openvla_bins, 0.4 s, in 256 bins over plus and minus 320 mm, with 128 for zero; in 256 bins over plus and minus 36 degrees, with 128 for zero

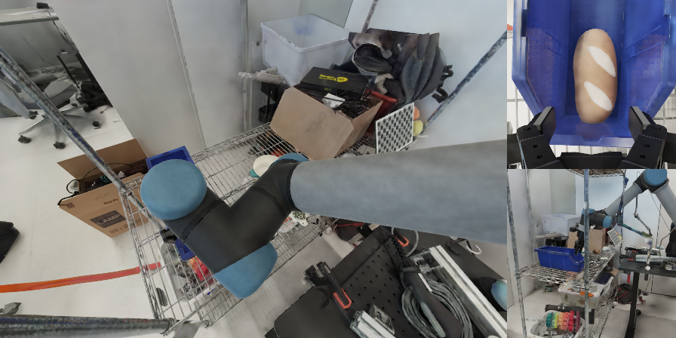R -149 154 479, -17 46 87, 83 -41 38, 64. Camera 597, 2 -65 -76

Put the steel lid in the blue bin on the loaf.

128 122 121 134 82 96 166
